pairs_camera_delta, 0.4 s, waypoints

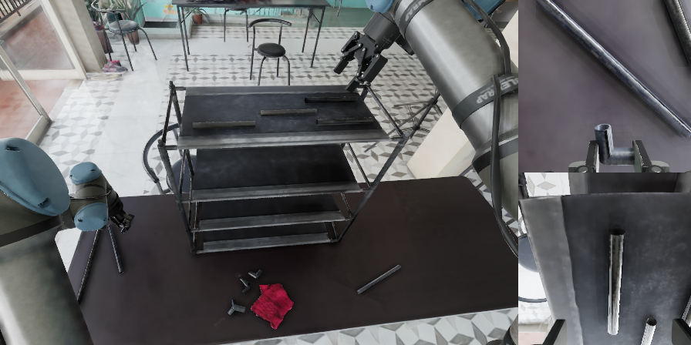R 216 -238 671, -47 62 62, 13 75 -65, 87. L -512 200 968, -6 66 75, -96 -25 14, 32. Camera 945, 6 -66 -75

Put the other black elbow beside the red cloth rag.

R: position x=+0 y=+0 z=+0 grip=-1 | L: position x=+123 y=+47 z=-50 rotation rx=+0.0 ry=-0.1 rz=+0.1 grip=-32
